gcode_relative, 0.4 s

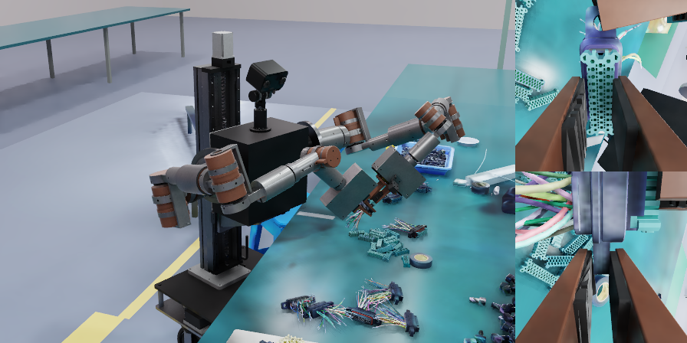R 513 5 140, 23 70 -68, 40 57 72, 8. L 491 61 157, -40 -56 -72, -41 -60 69, 14. Base. Camera 1446 -1395 861, -66 67 -34, 71 70 0

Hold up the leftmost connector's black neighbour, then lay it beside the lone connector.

T1 G91 G1 X-0.3 Y-0.3 Z-0.5 A-0.2 B-0.1 C0.2 S0.0
T2 G91 G1 X2.4 Y1.9 Z-3.1 A0.4 B-0.1 C0.4 S26.0
